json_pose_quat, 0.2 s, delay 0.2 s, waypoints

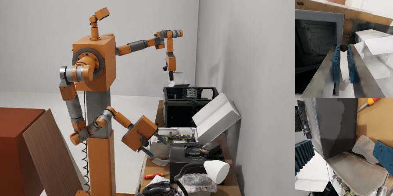R 381 -399 103, 77 -1 -64, -64 1 -77, 88. L 419 301 247, 6 2 -100, -17 99 1, 10. Camera 473 -1775 862, -10 93 -34, 99 10 0
{"right": {"position": [0.381, -0.399, 0.103], "rotation": [0.300, -0.637, 0.644, -0.301], "gripper": 0.088}, "left": {"position": [0.419, 0.301, 0.247], "rotation": [0.033, -0.084, 0.996, 0.007], "gripper": 0.010}}

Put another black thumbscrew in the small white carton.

{"left": {"position": [0.466, 0.416, 0.218], "rotation": [0.002, -0.141, 0.990, 0.004], "gripper": 0.000}}
